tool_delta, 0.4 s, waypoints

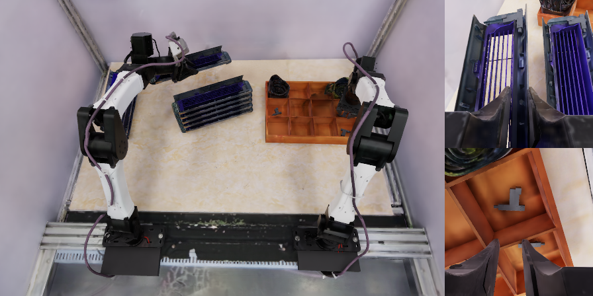R 402 891 617, 18 92 35, 90 -1 -44, 26. L -140 740 720, 88 29 37, 33 19 -93, 18. Camera 956, -5 88 48, 100 6 0

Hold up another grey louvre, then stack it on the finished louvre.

R516502480501507500500 L514552519500501501482
